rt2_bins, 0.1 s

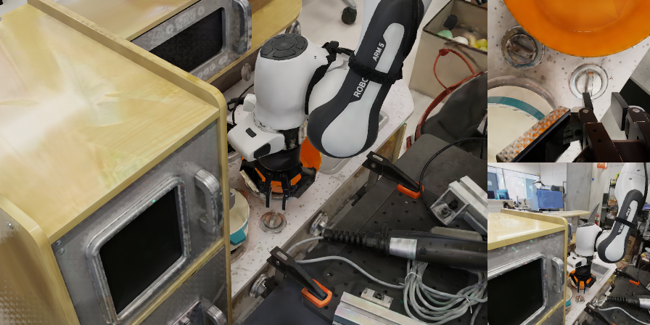R 494 -28 137, -1 -1 -100, -85 -53 1, 26. Camera 34 556 991, 48 -51 -71, -73 -68 0

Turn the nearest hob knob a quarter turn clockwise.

0 128 128 124 128 128 128 180
